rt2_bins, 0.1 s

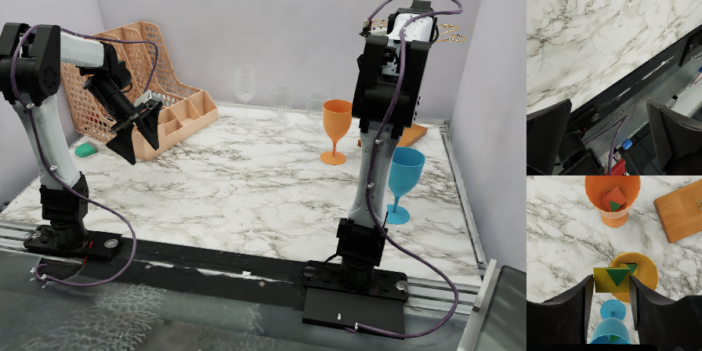R 372 -312 239, 56 41 -72, 59 -81 -1, 39. L 210 212 134, -6 -62 -78, -10 -78 62, 88. Camera -641 -243 687, 81 16 -56, 19 -98 0

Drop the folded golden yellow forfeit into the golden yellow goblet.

0 128 122 120 128 130 127 156 128 128 129 128 127 128 0
